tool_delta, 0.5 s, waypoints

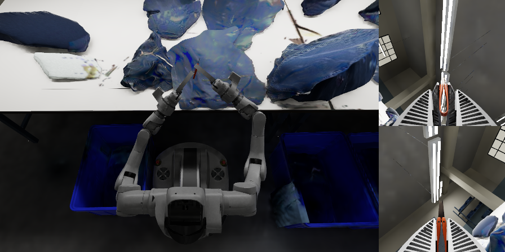R 21 741 773, -77 -43 47, 4 70 72, 18. L -14 768 749, 63 -57 52, -3 -69 -72, 39. Camera 990, -2 86 51, 100 3 0

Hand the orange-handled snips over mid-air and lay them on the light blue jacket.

R503513463494488483486 L515518412500499500501
